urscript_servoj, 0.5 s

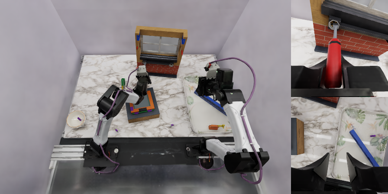R joints 1 60 65 -46 -8 -6, 286 -279 235, 73 15 -66, 20 -98 0, 43. L joints -37 125 66 54 -31 -18, 506 27 98, 99 -10 -8, -8 -97 25, 19. Camera -167 47 949, 50 -1 -87, -2 -100 0
servoj([0.0200, 1.0540, 1.1269, -0.8031, -0.1343, -0.1133]) # right
rq_move(124) # right
servoj([-0.6389, 2.1823, 1.1525, 0.9436, -0.5438, -0.3071]) # left
rq_move(197) # left

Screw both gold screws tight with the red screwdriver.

rq_move(126) # right
servoj([-0.6267, 2.1836, 1.1473, 0.9528, -0.5350, 0.1693]) # left
rq_move(255) # left
